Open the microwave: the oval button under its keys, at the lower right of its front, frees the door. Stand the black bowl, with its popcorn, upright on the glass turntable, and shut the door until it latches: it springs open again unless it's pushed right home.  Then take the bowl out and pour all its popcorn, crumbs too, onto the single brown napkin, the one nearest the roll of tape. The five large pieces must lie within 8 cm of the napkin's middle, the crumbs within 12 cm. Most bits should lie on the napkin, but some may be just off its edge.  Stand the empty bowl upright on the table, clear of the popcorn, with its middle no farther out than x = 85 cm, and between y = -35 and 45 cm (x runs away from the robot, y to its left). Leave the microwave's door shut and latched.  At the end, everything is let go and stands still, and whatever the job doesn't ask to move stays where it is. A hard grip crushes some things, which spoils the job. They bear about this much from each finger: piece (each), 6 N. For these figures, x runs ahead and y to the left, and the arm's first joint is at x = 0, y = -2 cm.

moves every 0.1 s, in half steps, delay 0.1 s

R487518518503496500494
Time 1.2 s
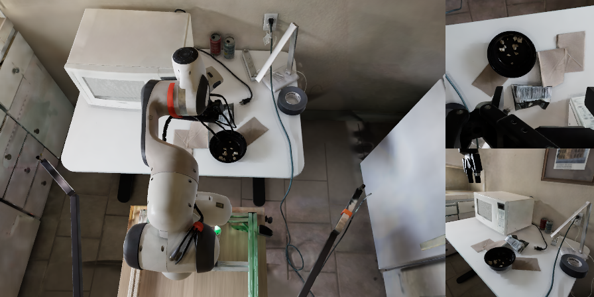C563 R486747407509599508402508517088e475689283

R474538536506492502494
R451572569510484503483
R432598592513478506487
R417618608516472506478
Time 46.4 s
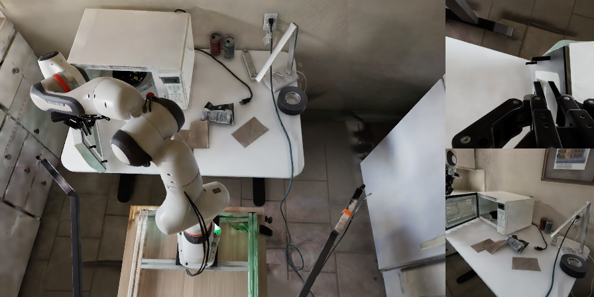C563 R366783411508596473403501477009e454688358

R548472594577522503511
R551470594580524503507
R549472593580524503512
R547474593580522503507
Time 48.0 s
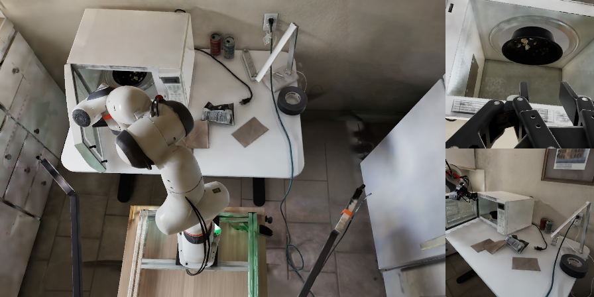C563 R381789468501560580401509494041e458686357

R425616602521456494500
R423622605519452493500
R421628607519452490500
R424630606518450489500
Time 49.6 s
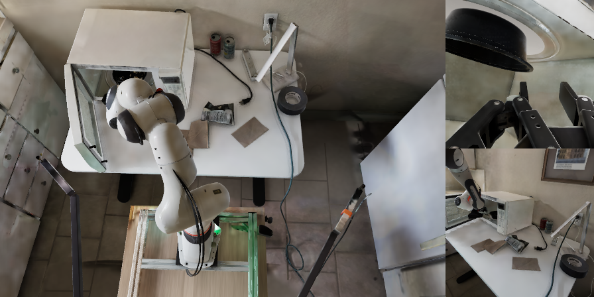C563 R366821497470543585413524457041e446716387

hold
hold
R500496497
R500496497
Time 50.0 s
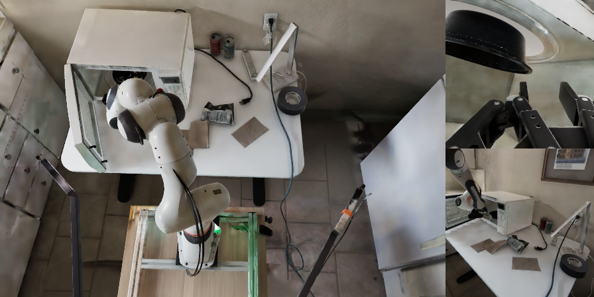C563 R366822497469543585413524457041e446717388

R501498498
R503498497
R503498497
R503498497
R503498497
R498502524500496500500
R491506550500494500500
R485512579500492500500
R479524601500490500500
R476536593501492498500
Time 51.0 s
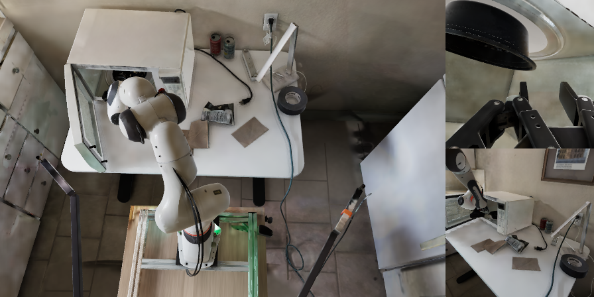C563 R365821502467543584414524455041e447720390

R473546580501494498500
R469552566
R467552556
R470548550
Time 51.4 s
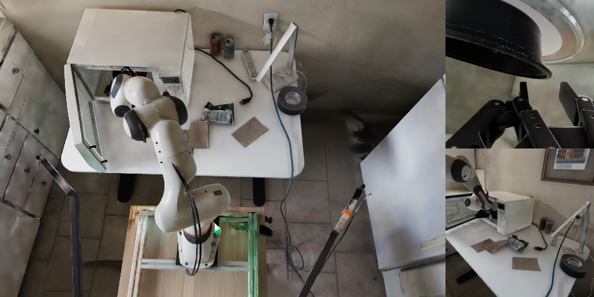C563 R364825513466543584415524453041e446731395

R472542547
R478532534
R482520524
R485514514500498500460
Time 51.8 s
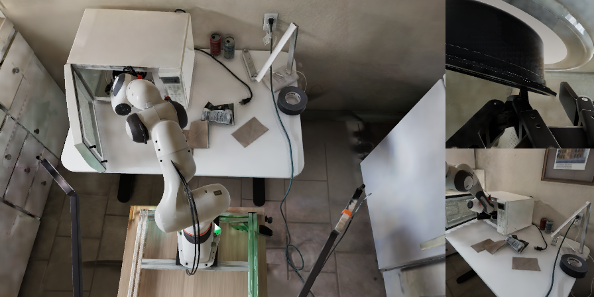C563 R362830518465543583416524452041e445741398

R487510510500498500460
R488508505500500500463
R490508505501500498473
R492508503500500497482
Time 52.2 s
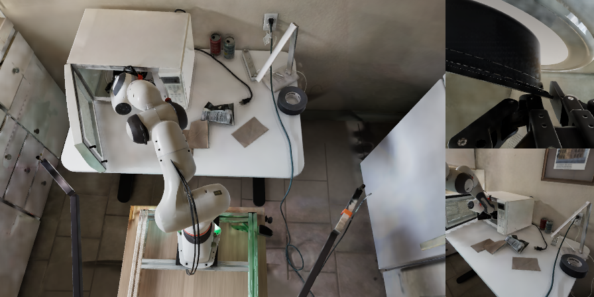C563 R361830519465542583416524452015e445744398

R493510502498500499488
R493500496498500499489
R494486492500500500489
R497476479
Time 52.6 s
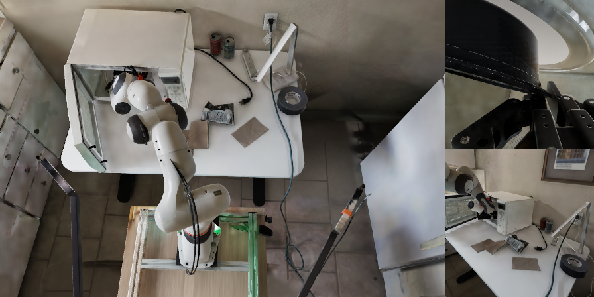C563 R361830520465543583416524452012e445744398

R502466464
R510460440
R518456418
R527456389
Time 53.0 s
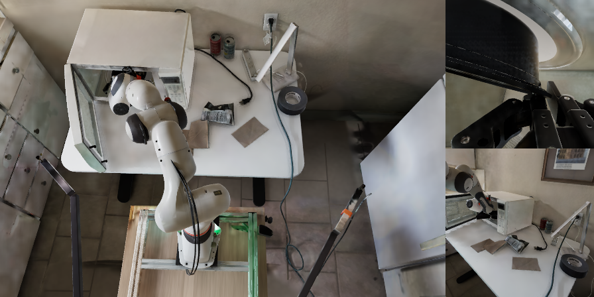C563 R358829516464544582416524451012e445740397

R537460363
R553462340503508500490
R568462326503514500490
R597460317504526501490
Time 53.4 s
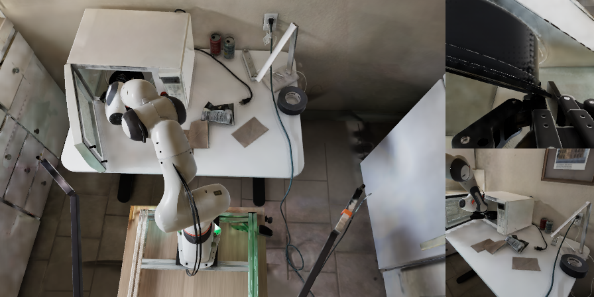C563 R358828500464544582416523451012e446726393

R624456313506536500490
R659454318503550500490
R687448326503560500490
R717446352500570503490
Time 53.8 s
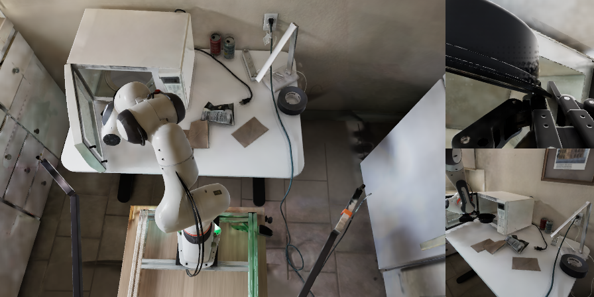C563 R370828476479547586409522466012e448709383

R739446376499574504490
R754450413496576507490
R762454444493578508490
R766460476491578511490
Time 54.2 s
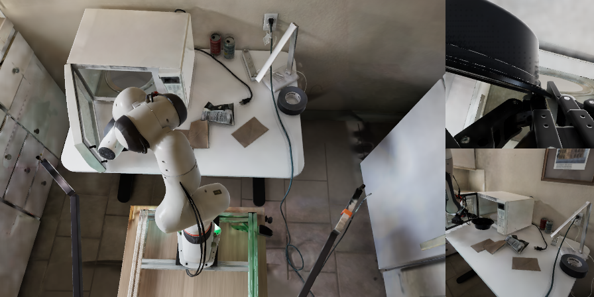C563 R398826460510553584402520499012e453696372

R768466496488578514490
R761474503485578514490
R753480504483576517490
R746484503481574516490
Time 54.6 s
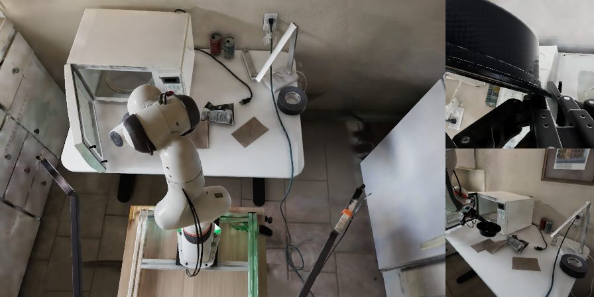C563 R434824461538561570408516536012e462690368

R738486502480572514490
R734488501480570514490
R729488504480570514490
R720490505480568514490
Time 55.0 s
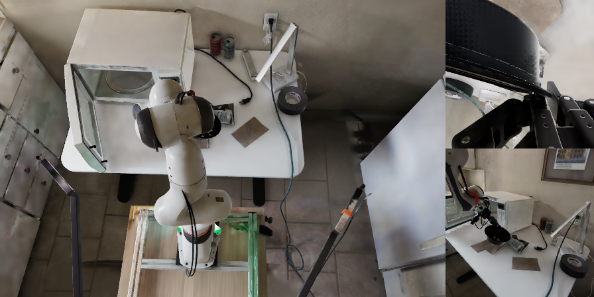C563 R469824464555571544427515567012e471689368

R712494505480566514490
R672500503482554511490
R633506501485544508490
R579510494489528504490
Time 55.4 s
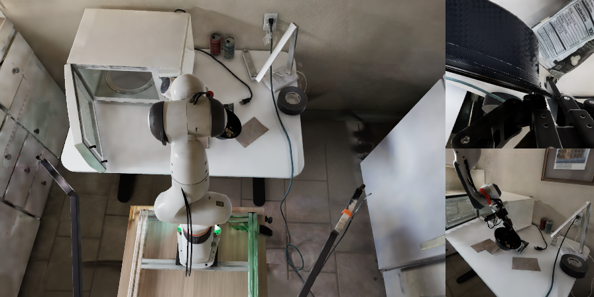C563 R499822467558579519450517585012e479690370

R542508488493516499490
R520504483493510496490
R515500479494508495490
R517496477495506493490
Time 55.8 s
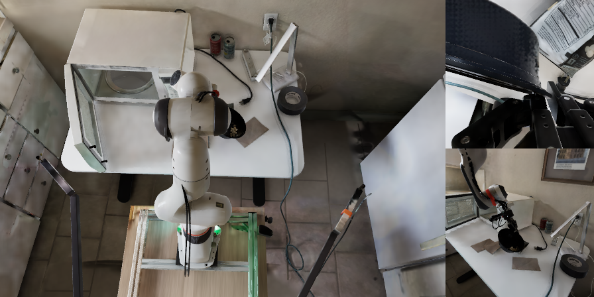C563 R504824469557581513455517588012e482692373

R518494476495506493490
R514494478497504495490
R509494484
R505496488
